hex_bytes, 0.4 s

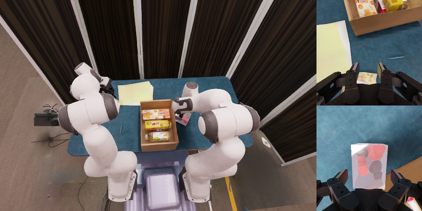R 220 1083 632, 0 100 1, -49 1 -87, 85. L -304 994 691, 46 88 -9, -18 0 -98, 38. Camera 1198, 2 84 54, 100 -2 0

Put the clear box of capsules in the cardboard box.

80080080080080080000079D7E17CD7F28478238C5
